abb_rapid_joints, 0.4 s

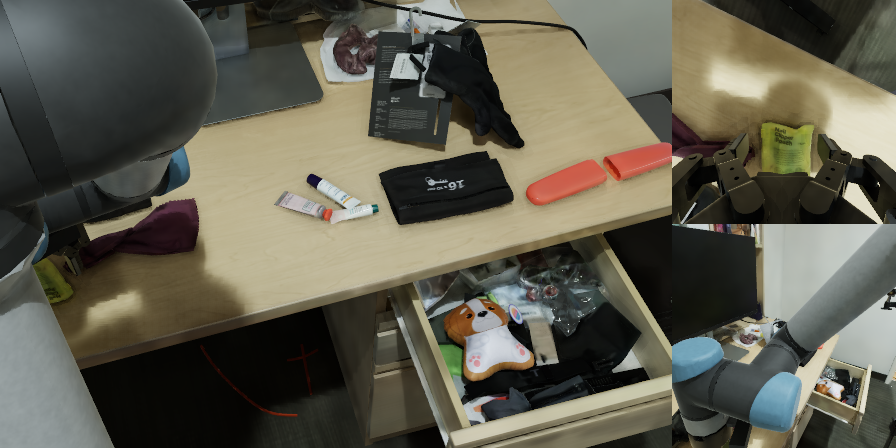R joints -171 -70 122 -143 -90 165, 456 209 34, -1 0 -100, -40 91 0, 74. Camera -194 32 851, 60 -19 -78, -30 -95 0
MoveAbsJ [-170.8,-69.6,122.4,-142.8,-90.0,165.4], vmax, fine, tool0;
g_MoveTo 73.6;

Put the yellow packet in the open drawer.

MoveAbsJ [-170.7,-69.3,123.0,-143.4,-90.0,165.6], vmax, fine, tool0;
g_MoveTo 74.3;
